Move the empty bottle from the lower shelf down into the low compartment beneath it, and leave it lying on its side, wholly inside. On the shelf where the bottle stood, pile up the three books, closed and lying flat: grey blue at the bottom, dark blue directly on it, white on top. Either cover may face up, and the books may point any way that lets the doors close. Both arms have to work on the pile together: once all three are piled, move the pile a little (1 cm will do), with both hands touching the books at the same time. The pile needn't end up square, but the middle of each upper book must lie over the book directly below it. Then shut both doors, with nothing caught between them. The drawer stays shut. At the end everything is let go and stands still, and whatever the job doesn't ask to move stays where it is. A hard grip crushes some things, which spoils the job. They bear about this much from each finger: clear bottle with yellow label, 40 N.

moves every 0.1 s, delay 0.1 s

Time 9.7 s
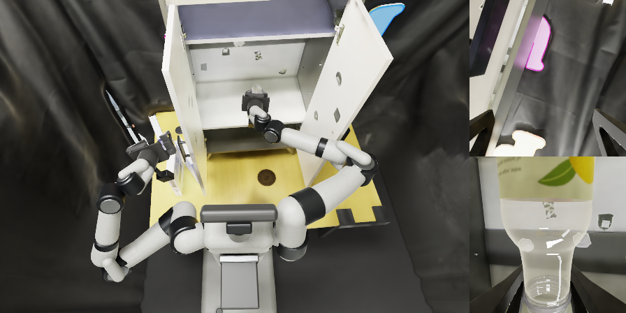C561 R517700433510525596401499511038e587675333 L433679365500537593407535486089e401724274

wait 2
R501502497497500503500
R501503494494499506500
R502504490491498509500
R502507487489498511500 Le500505508
R503517486487499512500 Le500506510
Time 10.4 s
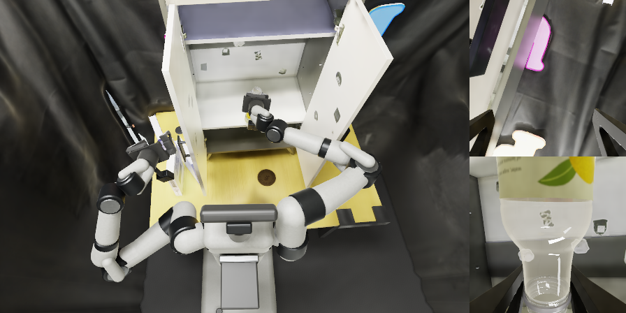C561 R517701430505536593401491509038e589674331 L433679365500537593408535486089e401724274

R503525488487499513500
R504534491488499513500 L499506503498501499461
R505539494489500513500 L497515507494502498461
R504534496492501510500 L497515508494502498475
R503534495493501510500 L495520509493503497500
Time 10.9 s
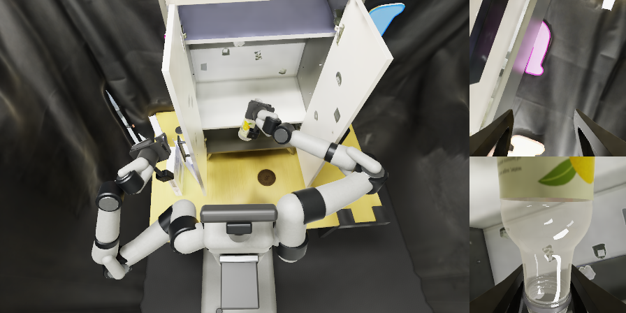C561 R518713425493553585404472509038e593676327 L433681367501540591408536486051e401725275

R503536494493502511500 L493524511491504495500
R504544492492502511500 L493528513489504494500
R503529495495501507500 L497516508494503497500
R503527495495502508500 L500517509494504497500
R503532494495503510500 L500521513492505496500
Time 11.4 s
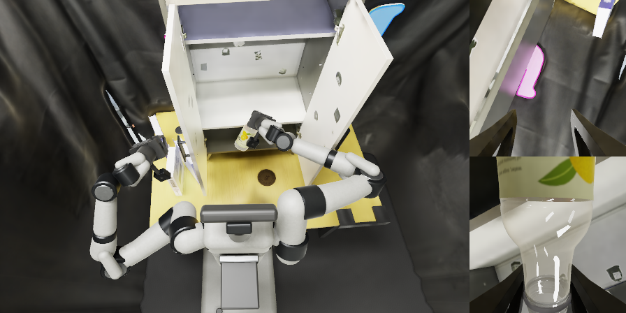C561 R519729422485560579410459514038e595683326 L429692371507552585409538484049e400725275

R504540492494503512500 L499527517490505495500
R503531493495502507500 L502515510495504497500
R504528494497504507500 L504517514494504497500
R503530494497505510500 L506522520491506497500
R503538492496505512500 L506528525489506497500
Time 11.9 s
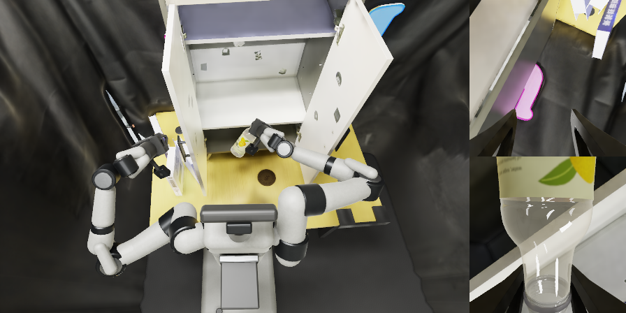C561 R519741419478561576418446520038e596689325 L429703378515562577410541484049e398722278

R503539494496505511500 L507525525490506498500
R505535499497507511500 L508525525489506498500
R504532501497507511500 L508524525488506498500
R499531503497506512500 L508525523488505498500
R500532507498507513500 L507526522487504498500
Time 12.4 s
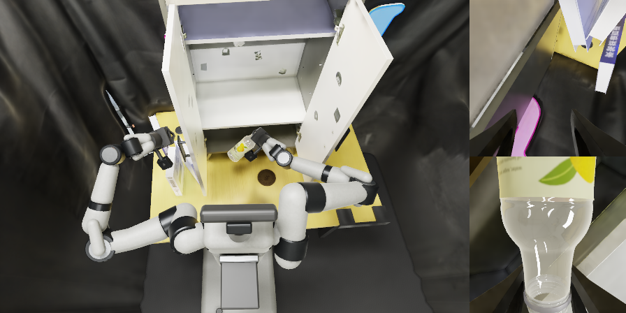C561 R520757417473560575432433530038e596699325 L431718390523576560410540484049e393712288

R501526509499507511500 L506521518489504499500
R500528509498508511500 L504522517488504499500
R500529513498509513500 L504526517486504499500
R501526511498507511500e493533499 L503522513489503500500
R501529510498508512500e491536498 L504521511488503501500
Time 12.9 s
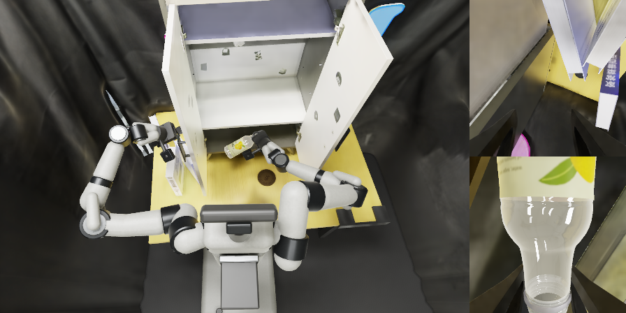C561 R521768423471556578451421538038e593712327 L433732398527587540410538479049e391699301

R502532514498509515500 L503527511484502500500
R499526508497506511500 L502520507488501500500
R501523510497507510500 L505515504488501501500
R500521518498508514500 L503522503484500501500
R504519529498510515500 L502529503481499504500
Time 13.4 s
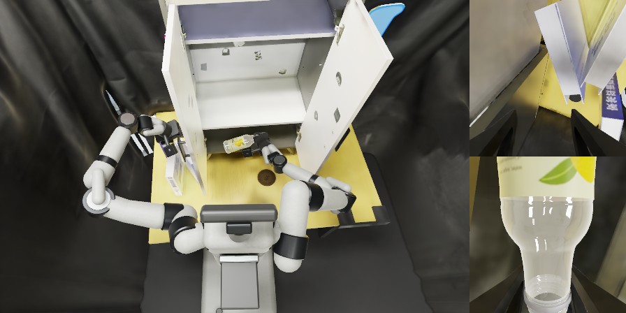C561 R522778430471552580474415545038e588724327 L434742402527594520409532474049e395688315

R503521526496509514500 L504526500482498504500
R498511516498505509500 L501514499489498504500e518480523
R498504513499503506500e488514502 L500513497489497506500e517481519
R499503514499503506500 L502512496488495505500
R501506510498503504500 L501507498491496505500
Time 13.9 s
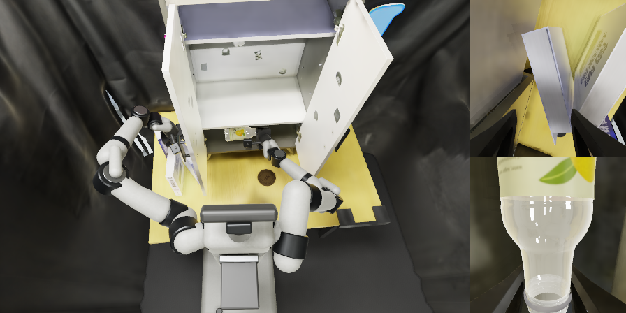C561 R524782442471548583494413548038e581733330 L437754402523597495409520464049e404679330

R498513504498501502500 L497507496492495506500
R498517503 L495508495491494507500
R499518504 L497507495491495507500
R499510503 L496502498495496505500
R498507502 L493500498497497504500
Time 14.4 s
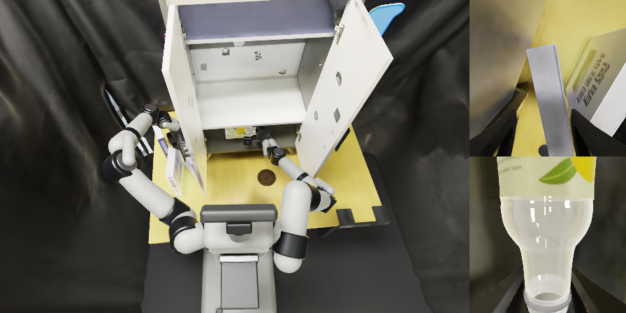C561 R524787445471549582497414550038e577736331 L440759400517597483410508457049e411676337

R499508502 L493499497498497504500
R500510503 L494500497497497504500
R500510503 L495500495496497504500
R499509503 L496500496497497504500
R499507502 L494499497498498503500
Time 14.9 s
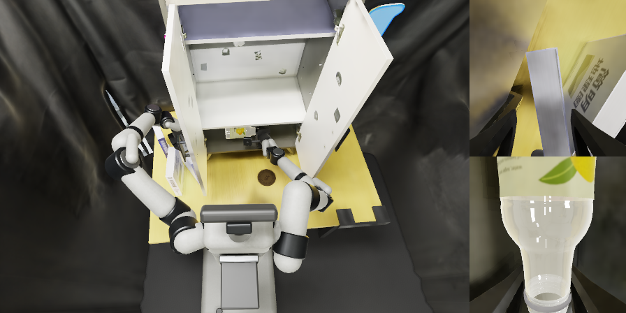C561 R524790446471549582497414550038e575737332 L441760399514597479412503453049e413675338

R499505501 L494497497498499502500
R499503500 L492496498
L492496498e496500496
R500502500 L492496499e495500496
R500502500 L493495500
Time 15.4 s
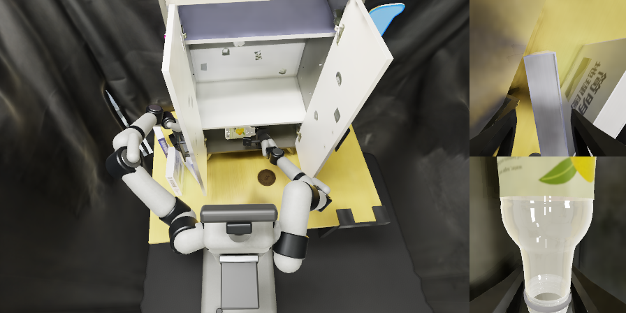C561 R524791447471549582498414550038e574738333 L441761398513597477412501453049e413675339

R500502499 L494497500
R500502499 L496498499
R500502499 L498498500
R500502499
R501502499
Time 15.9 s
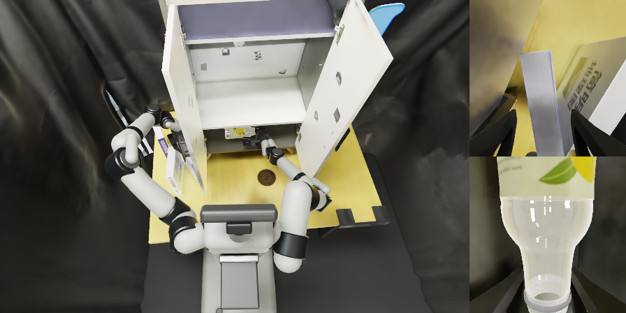C561 R524791447471548582497413550038e573738333 L440760398513597477412500452049e413675338

R501502499
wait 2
R500501500499500500519 L500509500
R500501500499500500519 L500518501
R500501500500500500513 L500526502
L504531501
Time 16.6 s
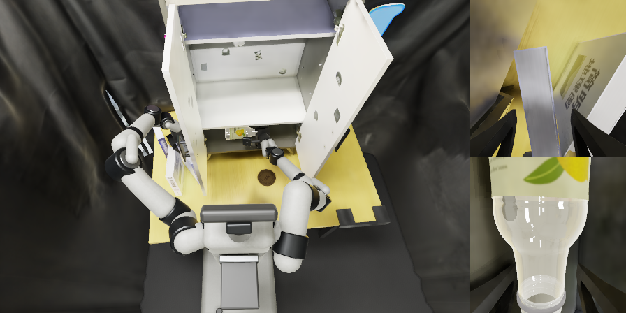C561 R524791447471548583498413550055e574738332 L438763399511597477412499452049e413677339

R504495492 L505531501
R506490483 L505530502
R508484474 L504532500
R511483471 L505530500500499499500
R512490471 L505518501501499499460
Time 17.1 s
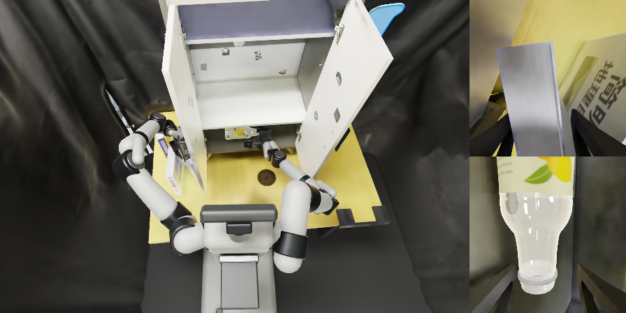C561 R526786441471547583498413549055e580736328 L438777399511597477412498452049e414685342

R514498474499500498500 L504507501501500498460
R517507472500500496500 L502502501501500499465
R519511470501501495500e516497478 L502503501500500499467e504497503
R519511473502501495500e513498478 L502503500500500499467e505497504
R518514473502500496500 L503502501501500499467
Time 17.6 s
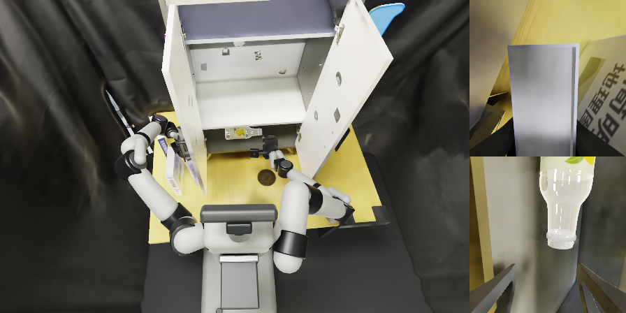C561 R533787427474549583493413549055e590732319 L439779399511597477413499451035e414687343

R521512474503500495500 L503502500
R521513473502501494500 L502501501
R513509481501501496500
R512509480502500497500
R515508478504500496500
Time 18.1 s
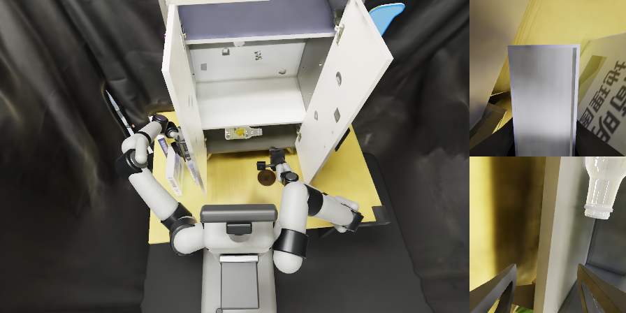C561 R543794415479549584486413547055e595730312 L439779400512597478413500451035e415686343

R520514472503500495500
R518515473503500496500e506501480
R514509477504500497500e505503481
R507505485
R501501494
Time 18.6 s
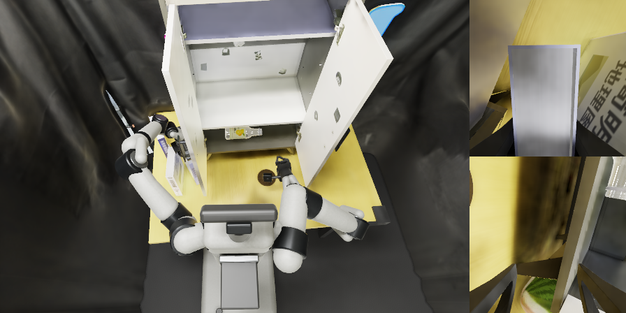C561 R552801404483546587480412543055e598729305 L439779400512597479413500451035e415686343

R498496501
R498495502 L501492499
R498495502 L501486499
R497495502 L500484497
R498496502e499505494 L500483501
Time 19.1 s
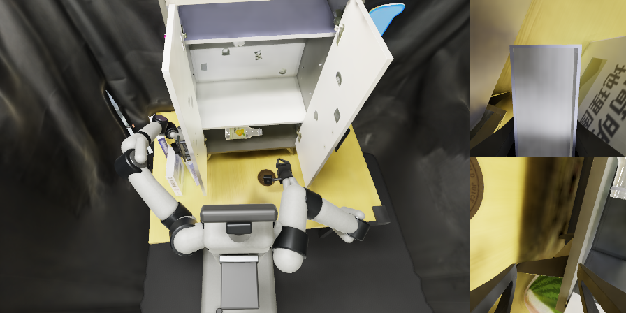C561 R552801403482546587480412543055e598729304 L439779399513597478413500450034e415685343

R499497501e499506493 L499481503
R499502498 L498481504
R497505495 L497482504
L497483503
L497484502
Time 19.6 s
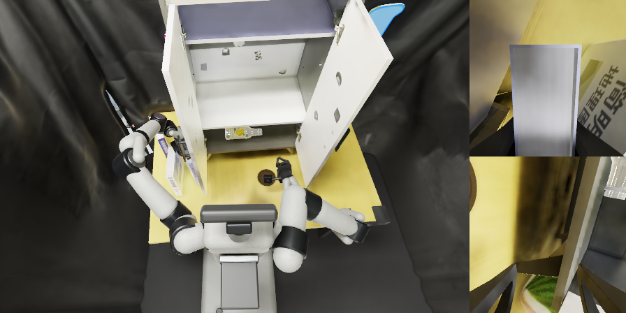C561 R551800403482545588481411541055e598730302 L440775399513597478413500450034e414682342

L498483502
Re499506493 L498485502
Re499506494 L498488502
R500502499 L498490502
R499502498 L498491502
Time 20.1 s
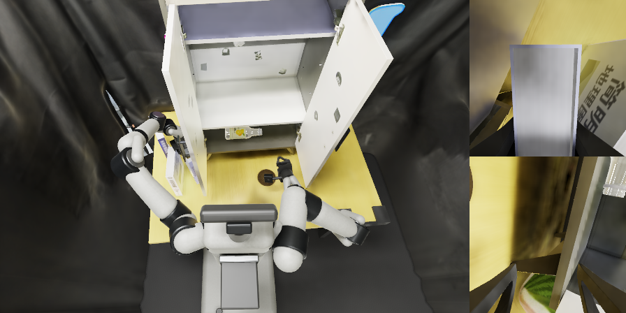C561 R552800404483545588480411541055e598731301 L440773399514596477413500450034e414681341

R501498502 L498491502
R501498502 L498493502
L499496501
hold
hold
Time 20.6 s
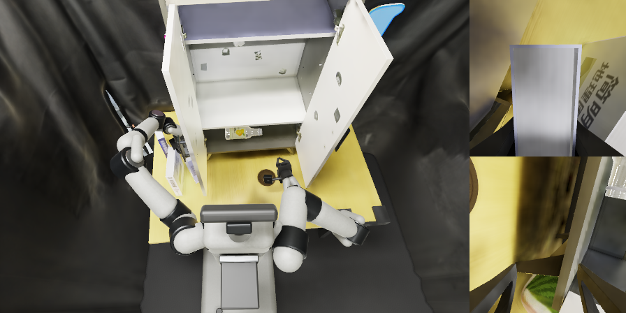C561 R552800403483545588480411542055e598731301 L439771399512597478413500451034e414680341

hold
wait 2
L500499491500504498490
L500500482499507496490
L501499472498511492490
L503498467498513489490
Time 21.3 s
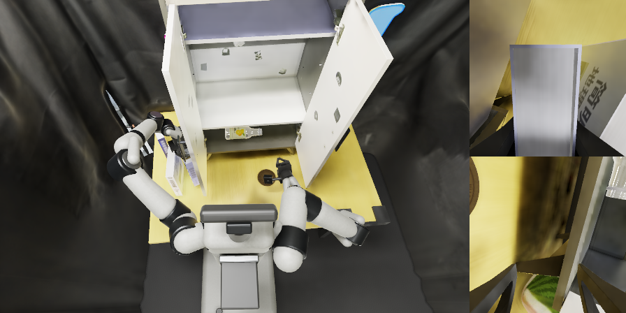C561 R552800403482545587480411542055e598731301 L438770394512596475409501457034e412680339

L505497478499508491490
L503494479498507491490
L501491473496509490490
L501494477497507492490e494498493
L501494475495506493490e496496495
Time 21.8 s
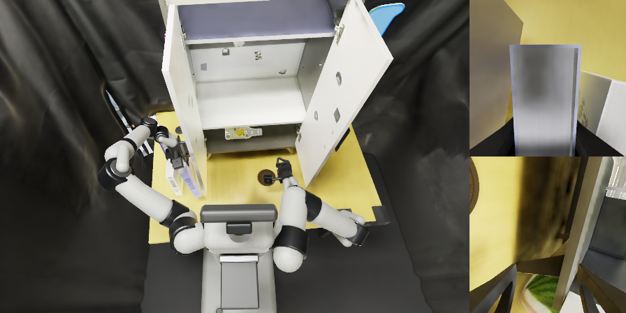C561 R552800403482545587480411542055e598731301 L438768380521592467404512474034e406681333

L499489470493508492490
L502490476494506492490
L501491476493502495490
L501488470491501496490
L502484464489503496490
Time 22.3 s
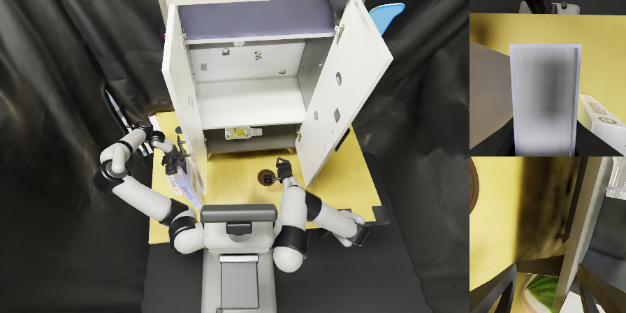C561 R552800403482545587480411542055e598731301 L437763368526586456404519480034e404678330

L504484466490500497490
L506483466490498499490
L506483465490497499490
L505489477493497499490
L504489477494493501490
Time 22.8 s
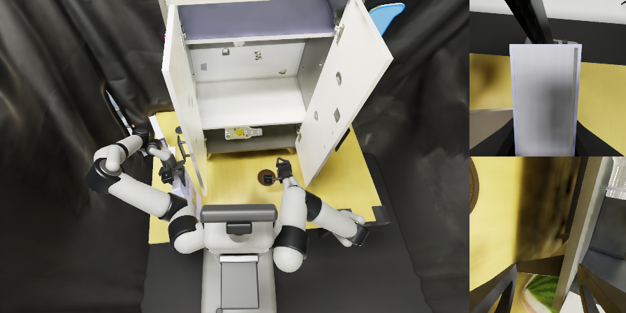C561 R552800403482545587480411542055e598731301 L439755351530576442405519475034e405668326

L504487470493488502490
L505489473494491500490
L500492482498488501490
L495494483499482502490
L494495478500480499490e495485465
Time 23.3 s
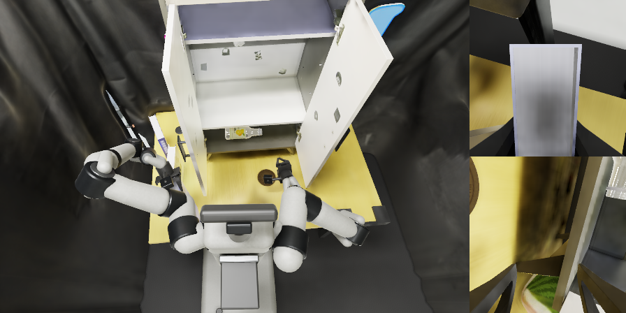C561 R552800403482545587480411542055e598731301 L438751340537573442411511456034e405659317

L498494483503480495490e496488465
L502497485505481492490
L506500485507482489490
L514504486507484486490
L519506488507486484490
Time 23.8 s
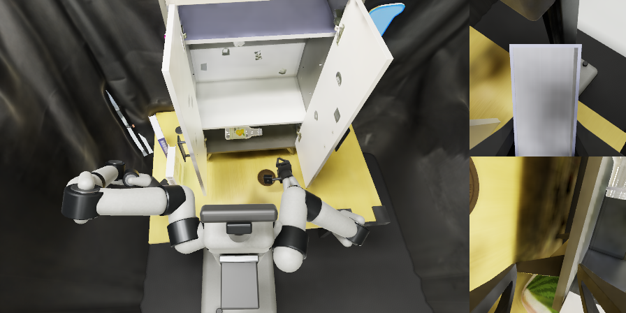C561 R552800403482545587480411542055e598731301 L436751329559571461430520432034e403655302

L526508492507488482490
L530510493507489481490
L537510496506492479490
L540508497505495478490
L529504499503497485490
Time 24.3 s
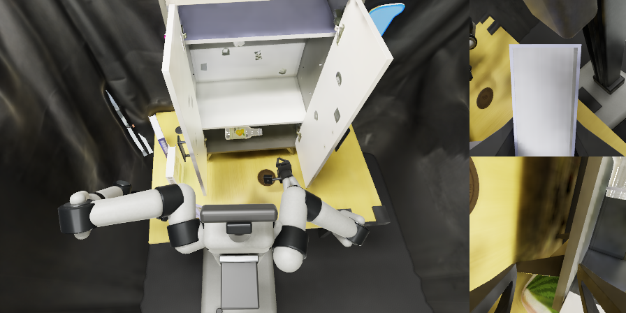C561 R552800403482545587480411542055e598731301 L448757324581555479450545426034e398664296

L529503499502497485490
L534504498502497483490
L535501498501497483490
L536497496500498483490
L539495497502498483490
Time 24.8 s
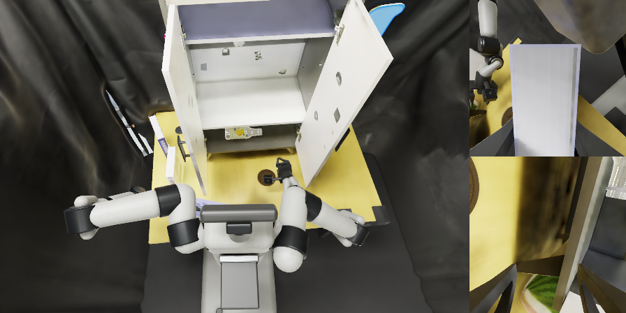C561 R552800403482545587480411542055e598731301 L461761324591538483462559429034e394677298

L542493499502497482490
L544488499502498483490
L542485502504497484490
L535484503503497486490
L534481506504497487490
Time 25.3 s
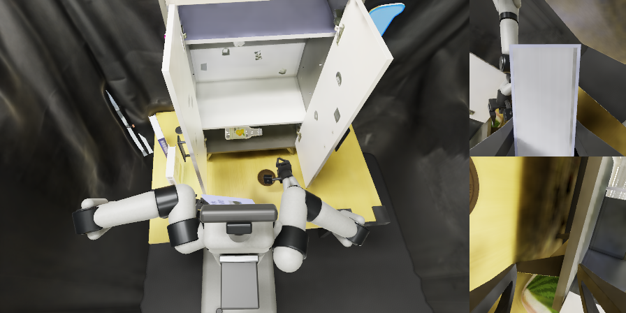C561 R552800403482545587480411542055e598731301 L477760326597522486475571434034e392688300

L534481510506496488490
L539476513507495487490
L529478508504496488490
L527480511505496490490
L529481515507494491490
